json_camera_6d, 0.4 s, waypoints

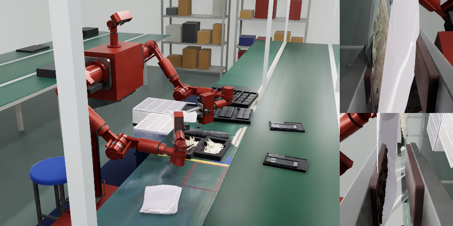R 37 36 1916, -3 -34 94, 1 94 34, 11. L 97 4 2010, -77 22 -59, 0 -94 -35, 17. Camera 841, 0 -94 -34
{"right": {"position": [0.037, 0.036, 1.916], "rotation": [0.999, -0.022, 0.027, 0.012, 0.940, 0.341], "gripper": 0.011}, "left": {"position": [0.097, 0.004, 2.010], "rotation": [0.634, 0.268, -0.726, -0.004, -0.937, -0.349], "gripper": 0.017}}

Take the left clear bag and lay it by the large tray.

{"right": {"position": [0.037, 0.036, 1.916], "rotation": [0.999, -0.022, 0.027, 0.011, 0.940, 0.342], "gripper": 0.000}, "left": {"position": [0.097, 0.002, 2.009], "rotation": [0.634, 0.265, -0.726, 0.000, -0.940, -0.342], "gripper": 0.000}}
